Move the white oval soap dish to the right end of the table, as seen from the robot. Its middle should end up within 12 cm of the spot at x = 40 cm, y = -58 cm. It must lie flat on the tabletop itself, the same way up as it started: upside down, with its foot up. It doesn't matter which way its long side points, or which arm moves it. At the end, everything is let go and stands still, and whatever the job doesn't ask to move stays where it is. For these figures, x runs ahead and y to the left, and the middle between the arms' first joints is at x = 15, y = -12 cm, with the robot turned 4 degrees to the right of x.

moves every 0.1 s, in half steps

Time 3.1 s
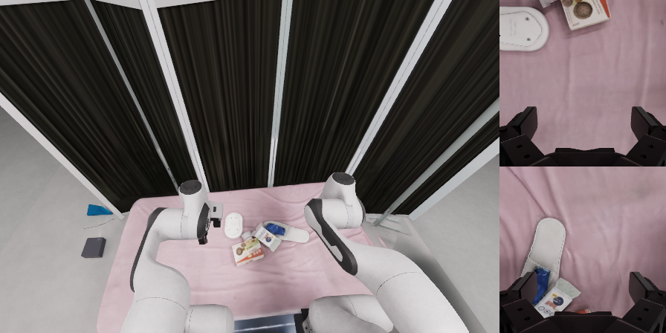C548 R578715348498600497505497400085e584627233 L454712341498600500503500400085e459629223

R484500505500494500500
R465500510500490500500
R433502522500480500500
R418504529500472500500
R398510536501462502500
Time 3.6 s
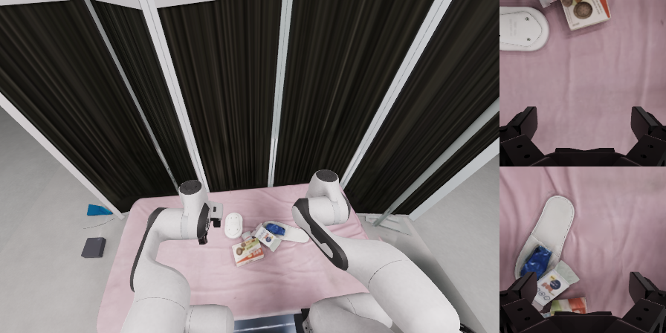C548 R566715351499600497521497402085e585625237 L454712341498600500503500400085e459629223

R389514537501456502500
R379520541501450502500
R378524543500446500500
R381530544500444500500
R383534542500442500500
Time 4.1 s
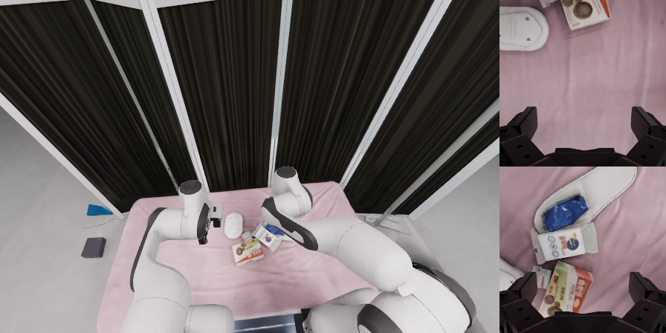C548 R532722362500600498569498428085e581621261 L454712341498600500503500400085e459629223

R384542541501442502500
R384546541501442502500
R390556542503444500500
R390562542502446499500
R398572538502452499500
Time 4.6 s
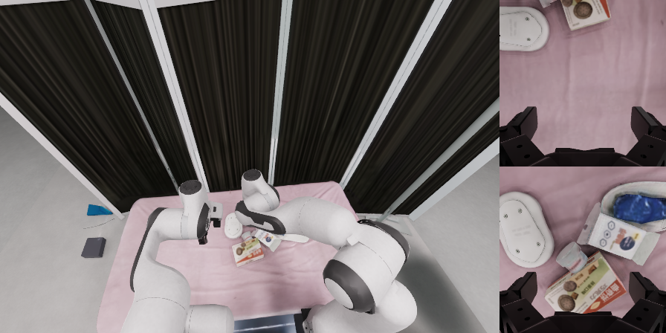C548 R505735370500600499595500469085e570623283 L454712341498600500503500400085e459629223

R399578537500456500500
R411588536501464502500
R415596532500472500500
R436598526502482499500
R448592521500492500500
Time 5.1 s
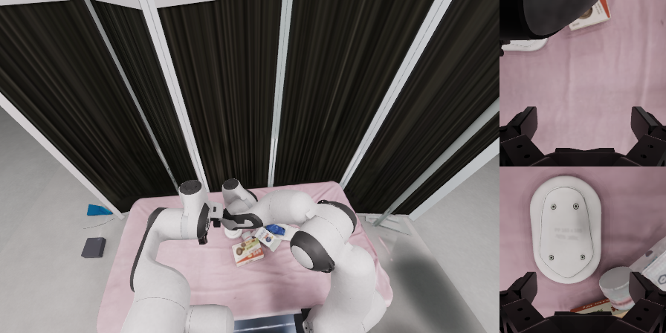C548 R481761378500600499600500500085e554637307 L454712341498600500503500400085e459629223

R467576516
R477566513
R486548508
R492536506
R497522505
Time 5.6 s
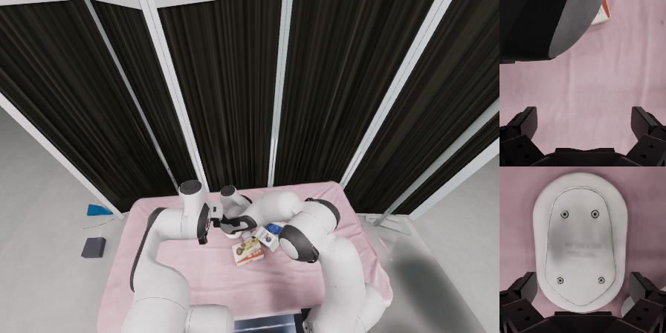C548 R477775380500600499600500500085e548645315 L454712341498600500503500400085e459629223

R498516504
R497510502
R498504501
hold
hold
R498506514502500499495
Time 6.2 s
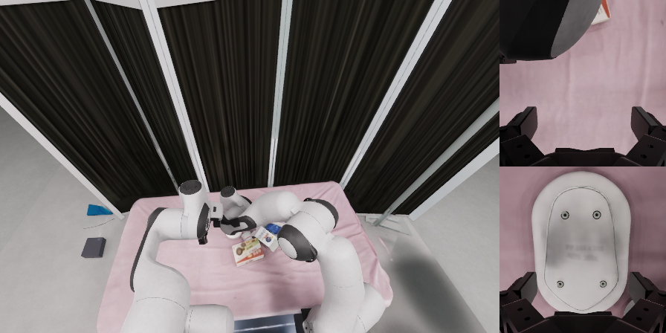C548 R476777380500600499600500500084e548647316 L454712341498600500503500400085e459629223

R497510525502498499495
R497516531
R498518527
R499522518
R500526513
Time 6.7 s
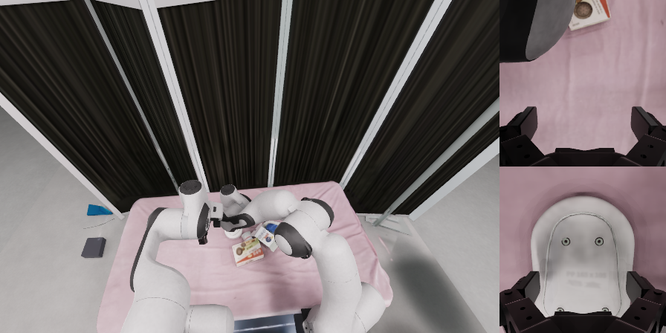C548 R476781386501600500600499501080e546651319 L454712341498600500503500400085e459629223

R499522506
R499514506
R500504503
hold
R498502501500500500492
R498502501500500500492
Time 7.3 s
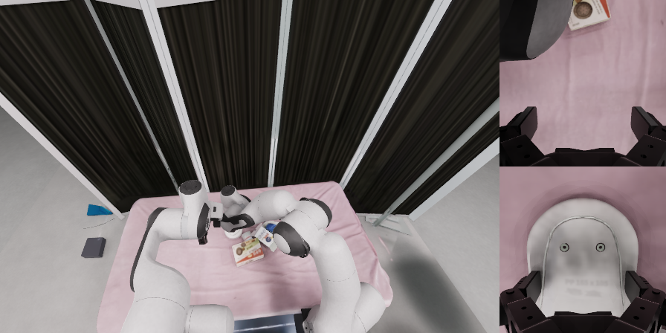C548 R476783387500600500600500501075e546653320 L454712341498600500503500400085e459629223

R498500501500500500482
R502504499500500500488
R502504499500500500490
R502504499500500500490
R502504499500500500490
R502504499
R502504499
R502504499
R502504499
R502496499
R502488499
R502464499
R502440499
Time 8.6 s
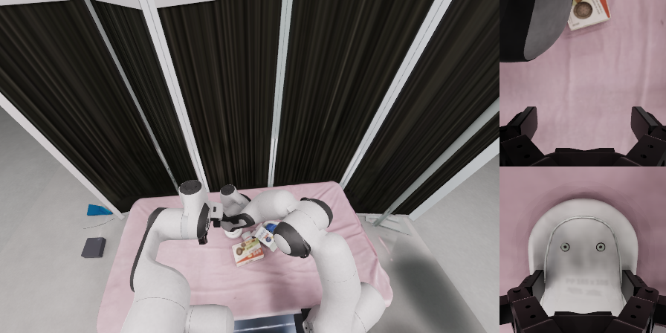C548 R476779387501600500600499501070e546651319 L454712341498600500503500400085e459629223

R500416497
R502410496
R502446496
R502480496
R499506496
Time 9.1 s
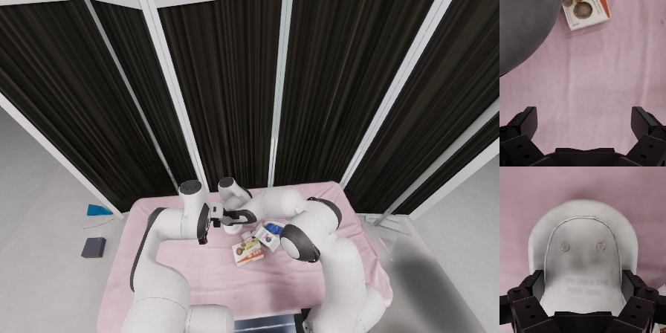C548 R476766387501600500600499501070e549645315 L454712341498600500503500400085e459629223

hold
R498490501
R500494500
hold
hold
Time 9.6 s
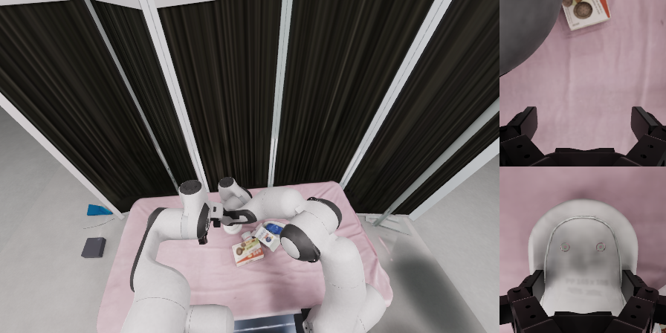C548 R476766387500600500600500501070e550644314 L454712341498600500503500400085e459629223

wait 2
R513492497
R527484492
R555476482
R571476474
R595484468
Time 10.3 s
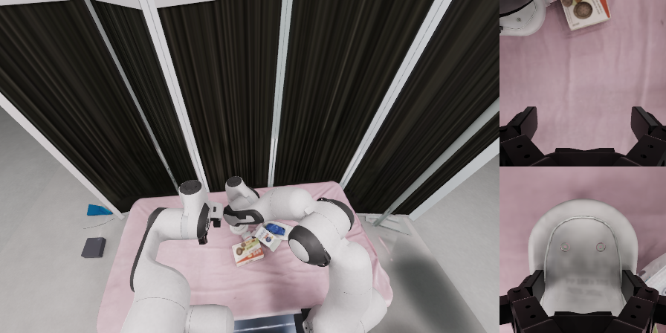C548 R488762383501600499600499501070e556638309 L454712341498600500503500400085e459629223

R605490465
R615494462
R618496459
R621500459
R621500459
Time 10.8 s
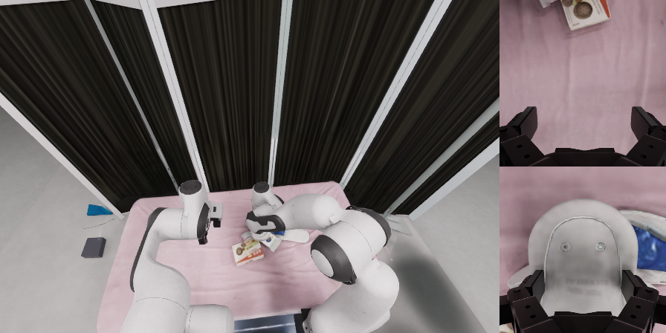C548 R518761374501600499600499501070e568627296 L454712341498600500503500400085e459629223

R620500461
R620498461
R620498461
R621498459
R620498461
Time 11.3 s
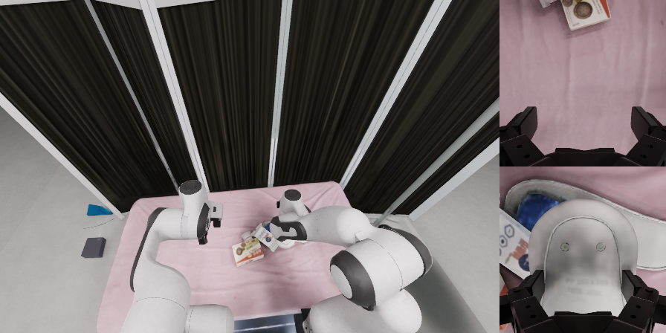C548 R550761364501600499600499501070e577622281 L454712341498600500503500400085e459629223

R620498461
R620500461
R620500461
R621500462
R621498462
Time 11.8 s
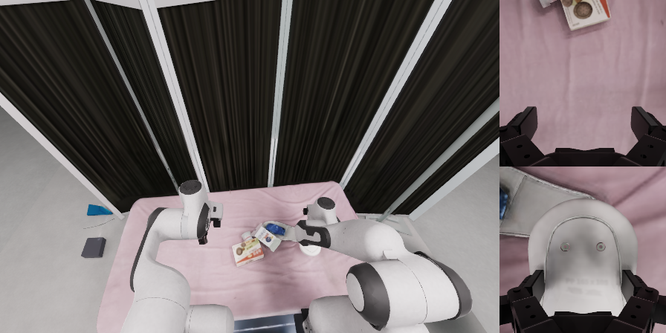C548 R582761354500600499600500501070e583620269 L454712341498600500503500400085e459629223

R620502461
R620504461
R618514462
R619520463
R605536468
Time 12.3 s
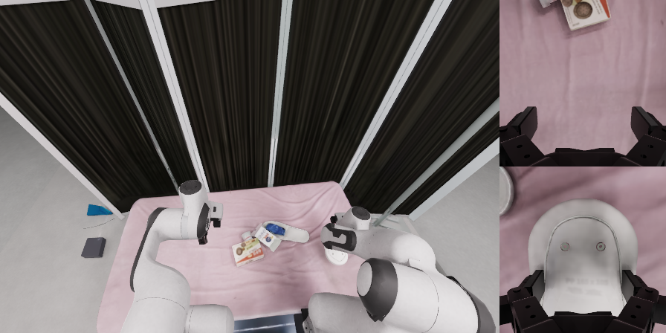C548 R613764344500600500600500501070e588620267 L454712341498600500503500400085e459629223

R593548472
R563556483
R544558488
R519550498
R508544501
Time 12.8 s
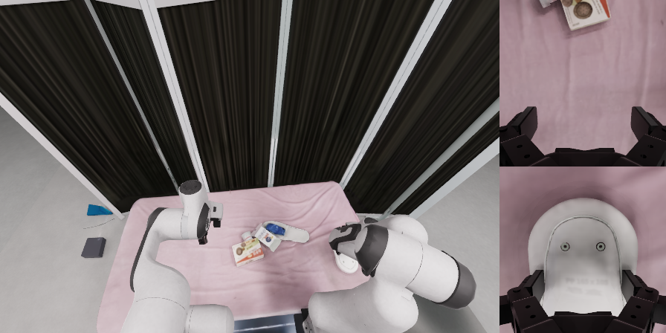C548 R627778340500600500600500501070e593623284 L454712341498600500503500400085e459629223

R500530503
R498522501
R498512501
R501508502
R503504500
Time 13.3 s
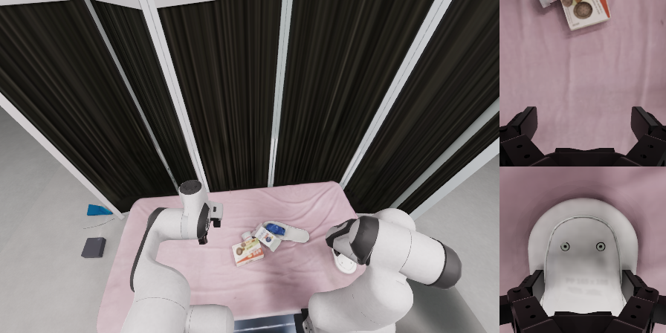C548 R627782340500600500600500501070e593625291 L454712341498600500503500400085e459629223

hold
hold
hold
hold
R499500498498500501515
R499500498498500501515
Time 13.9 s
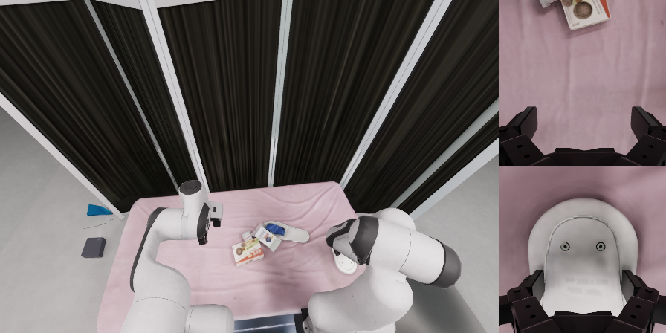C548 R627782340500600500600500501074e593625292 L454712341498600500503500400085e459629223

R500500500500500500515
R501500502500500500507
hold
hold
hold
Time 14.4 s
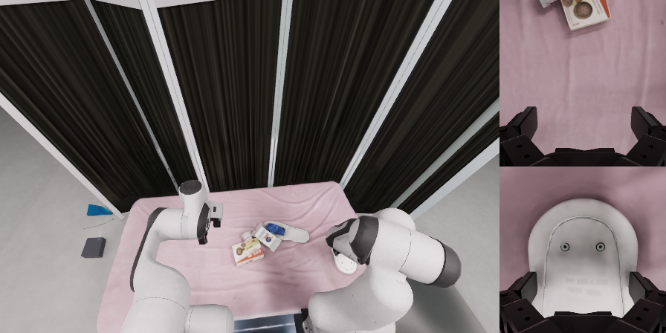C548 R627782340500600499600500501084e593625290 L454712341498600500503500400085e459629223

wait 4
R500480500
R500460500
R499426498
R496410495
R498416494
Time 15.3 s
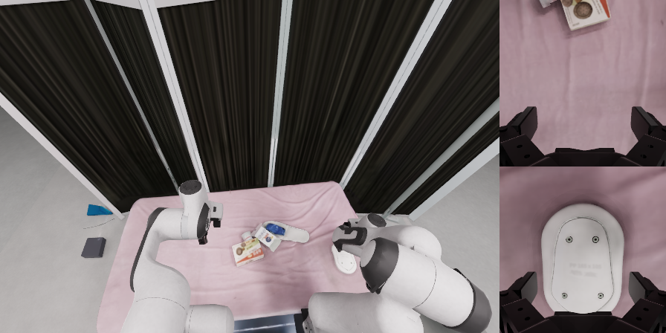C548 R627767341499600500600501501084e592621273 L454712341498600500503500400085e459629223

R499430496
R498468497
R497492500
R499506498
hold
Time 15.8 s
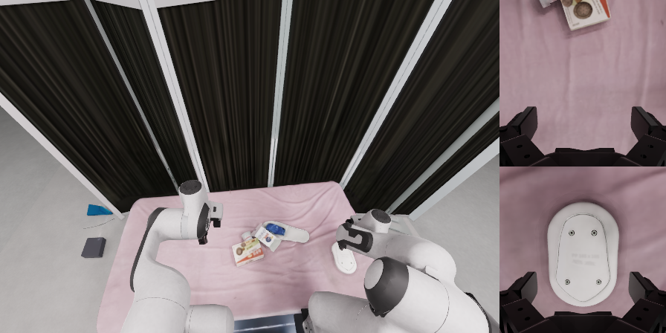C548 R627761340499600499600501501084e590621262 L454712341498600500503500400085e459629223

hold
hold
hold
hold
hold
hold
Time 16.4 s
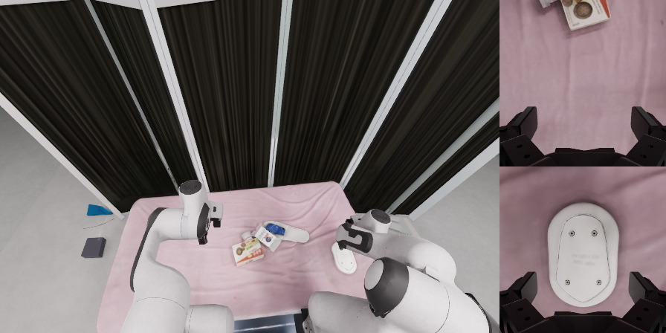C548 R627761340500600499600500501084e590621262 L454712341498600500503500400085e459629223

hold
hold
hold
hold
hold
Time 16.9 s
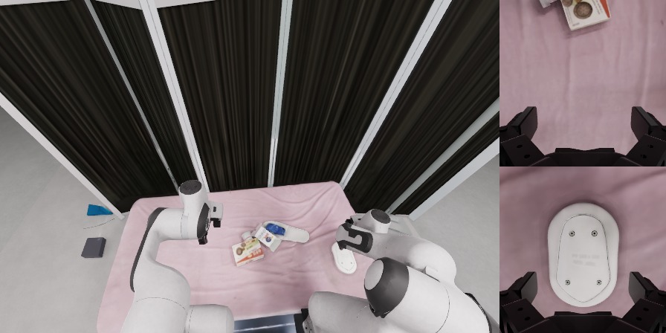C548 R627761340500600499600500501084e590621262 L454712341498600500503500400085e459629223

hold
hold
hold
hold
hold
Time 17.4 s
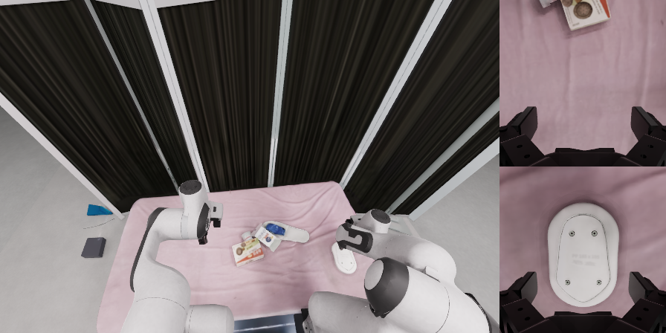C548 R627761340500600499600500501084e590621262 L454712341498600500503500400085e459629223

done
